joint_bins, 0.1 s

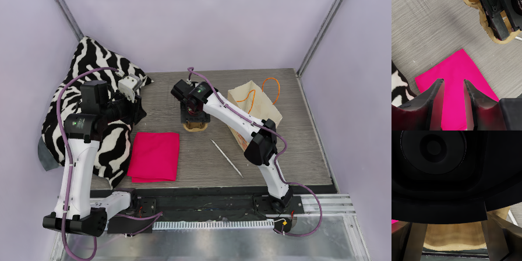R joints 50 125 129 -76 18 46, 322 31 176, 42 4 -91, 3 -100 -3, 62. L joints -6 64 86 -59 24 16, 266 216 340, 68 -49 -55, -58 -82 1, 24. Camera -170 9 952, 50 2 -87, -1 -100 -3

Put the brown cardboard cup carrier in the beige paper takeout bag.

124 129 135 129 127 119 254 116 128 127 132 118 120 69
